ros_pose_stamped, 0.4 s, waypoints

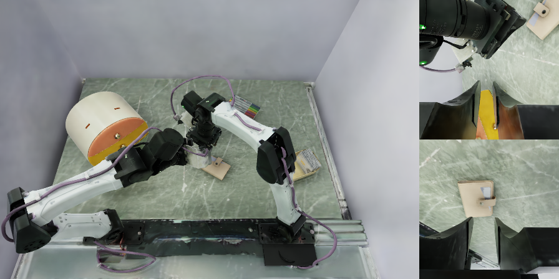R 298 -30 111, 9 9 -99, 85 -52 3, 33. L 237 75 238, 67 -46 -58, -69 -10 -72, 18. Camera -180 10 948, 52 -4 -85, -1 -100 4
right_pose: {position: {x: 0.2980, y: -0.0304, z: 0.1107}, orientation: {x: -0.871, y: -0.487, z: -0.060, w: 0.017}}
right_gripper: {position: 0.0332}
left_pose: {position: {x: 0.2371, y: 0.0751, z: 0.2381}, orientation: {x: -0.592, y: 0.661, z: -0.447, w: 0.108}}
left_gripper: {position: 0.0183}

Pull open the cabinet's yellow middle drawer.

right_pose: {position: {x: 0.2852, y: 0.0009, z: 0.1195}, orientation: {x: -0.874, y: -0.466, z: -0.131, w: 0.049}}
right_gripper: {position: 0.0340}
left_pose: {position: {x: 0.2428, y: 0.1191, z: 0.2963}, orientation: {x: -0.611, y: 0.581, z: -0.527, w: 0.112}}
left_gripper: {position: 0.0197}
